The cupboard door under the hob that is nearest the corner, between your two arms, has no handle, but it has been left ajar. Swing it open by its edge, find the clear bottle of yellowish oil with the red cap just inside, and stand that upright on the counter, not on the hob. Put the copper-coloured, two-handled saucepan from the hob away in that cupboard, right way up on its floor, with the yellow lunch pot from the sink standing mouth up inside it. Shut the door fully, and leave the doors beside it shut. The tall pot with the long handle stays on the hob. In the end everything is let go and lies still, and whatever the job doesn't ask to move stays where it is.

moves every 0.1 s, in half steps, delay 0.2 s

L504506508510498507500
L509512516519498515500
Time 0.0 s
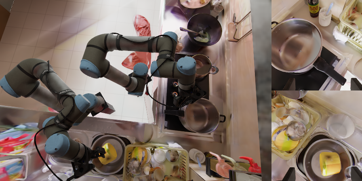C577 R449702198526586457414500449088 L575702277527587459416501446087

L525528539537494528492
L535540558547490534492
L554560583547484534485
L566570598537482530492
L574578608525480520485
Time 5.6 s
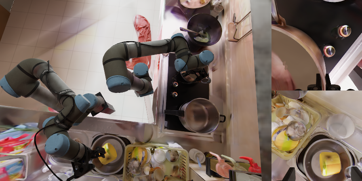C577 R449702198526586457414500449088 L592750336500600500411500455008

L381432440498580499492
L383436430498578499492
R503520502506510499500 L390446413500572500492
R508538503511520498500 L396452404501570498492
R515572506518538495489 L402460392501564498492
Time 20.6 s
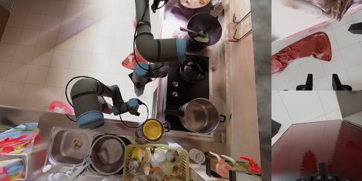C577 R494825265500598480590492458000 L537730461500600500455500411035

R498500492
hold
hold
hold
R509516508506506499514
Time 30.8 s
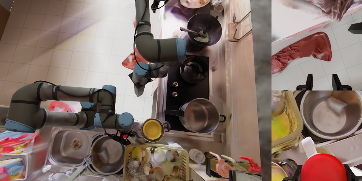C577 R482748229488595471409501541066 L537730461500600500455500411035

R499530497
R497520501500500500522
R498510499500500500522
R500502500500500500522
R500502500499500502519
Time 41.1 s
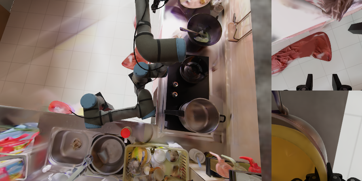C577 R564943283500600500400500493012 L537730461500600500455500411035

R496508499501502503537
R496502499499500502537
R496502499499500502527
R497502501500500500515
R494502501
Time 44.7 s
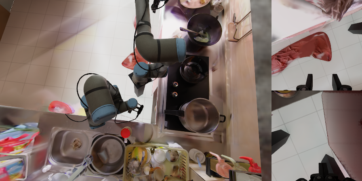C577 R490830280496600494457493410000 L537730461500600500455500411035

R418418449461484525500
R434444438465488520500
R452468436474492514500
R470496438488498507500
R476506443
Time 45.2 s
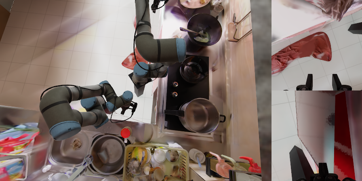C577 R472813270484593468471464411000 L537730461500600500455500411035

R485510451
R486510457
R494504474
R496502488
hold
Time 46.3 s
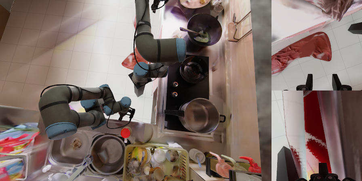C577 R468816258482592465473461412000 L537730461500600500455500411035

R501524503
R503518507
R503516509
R507510524504498498500
R512506535509498497500
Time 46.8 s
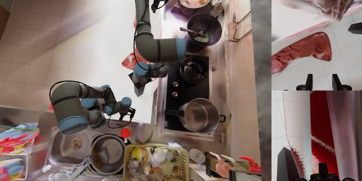C577 R469821258482592465473461412000 L537730461500600500455500411035

R526504561519496494500
R537504576524496490500
R556504599533494484500
R565504603536494479500
R579504605541494472500
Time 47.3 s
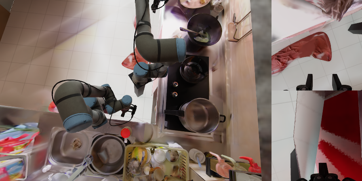C577 R474823270487596476473473408000 L537730461500600500455500411035

R585506599539496468500
R594506589536496464500
R599506582535498463500
R607506573532498461500
R611506568527498460500
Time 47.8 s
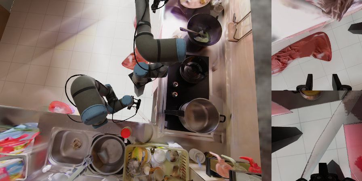C577 R493824293512599506475508404000 L537730461500600500455500411035

R616506560522500461500
R615506555519500462500
R619506550514502461500
R618506547510502461500
R607504539507502466500
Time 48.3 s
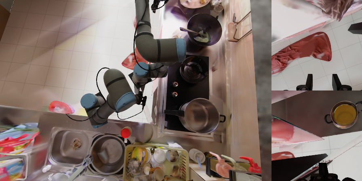C577 R519825307541588524482534408000 L537730461500600500455500411035

R592504532505502472500
R574504519502502482500
R566504514501502488500
R547502506
R535502502
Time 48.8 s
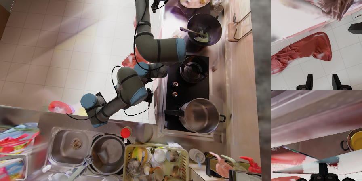C577 R541826315560575527489541410000 L537730461500600500455500411035

R526500498
R526498501
R524496500
R524496500
R516496499
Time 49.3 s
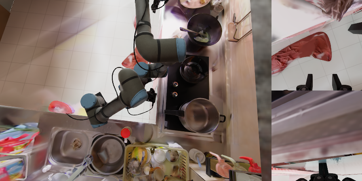C577 R549827315561574527489541410000 L537730461500600500455500411035

R507496500
R503496499
R503496499
R503496499
R503496499
R503496499
R503496499
R485490497501500498514
R467484492501500498513
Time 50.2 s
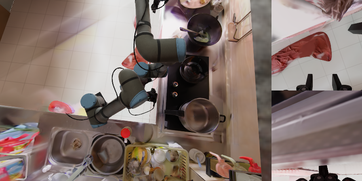C577 R551827315561574527490541410000 L537730461500600500455500411035

R448474481495500507532
R442470475491500516521
R443460459485498529540
R447458449482496536530
R460446434484494535540
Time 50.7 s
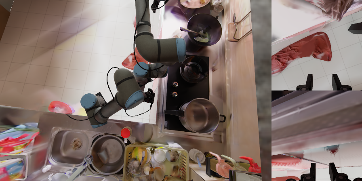C577 R541823311556579524487537408029 L537730461500600500455500411035

R465446427486494527537
R479454439493496514534
R484466455495496507522
R495482479499498502510
R498492492
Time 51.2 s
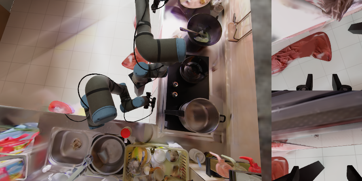C577 R533813297537592516484524404082 L537730461500600500455500411035

hold
hold
hold
hold
hold
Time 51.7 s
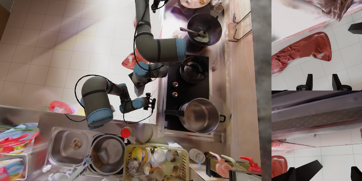C577 R532811295536592516484523404088 L537730461500600500455500411035

hold
hold
hold
hold
hold
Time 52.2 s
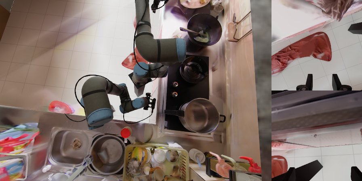C577 R532811295536592516484523404088 L537730461500600500455500411035

hold
hold
hold
hold
hold
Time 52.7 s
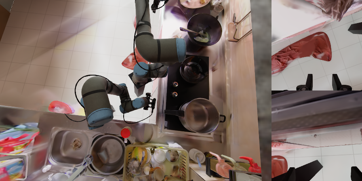C577 R532811295536592516484523404088 L537730461500600500455500411035

done
